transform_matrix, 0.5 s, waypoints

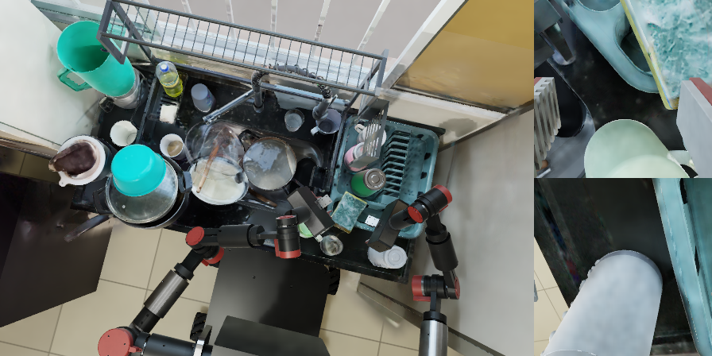R 420 -243 172, -19 5 -98, 93 -31 -20, 68. L 465 -69 174, 26 -39 -88, -66 -74 13, 45. Camera 365 88 1422, 12 3 -99, 22 -97 0
right matrix: 0.312 0.930 -0.195 0.420 0.950 -0.307 0.055 -0.243 -0.009 -0.202 -0.979 0.172; gripper: 0.068
left matrix: 0.703 -0.660 0.264 0.465 -0.548 -0.740 -0.390 -0.069 0.453 0.129 -0.882 0.174; gripper: 0.045

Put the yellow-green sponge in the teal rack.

right matrix: 0.314 0.930 -0.192 0.420 0.950 -0.309 0.055 -0.245 -0.008 -0.199 -0.980 0.177; gripper: 0.070
left matrix: 0.707 -0.655 0.266 0.468 -0.546 -0.745 -0.384 -0.067 0.449 0.127 -0.884 0.182; gripper: 0.070
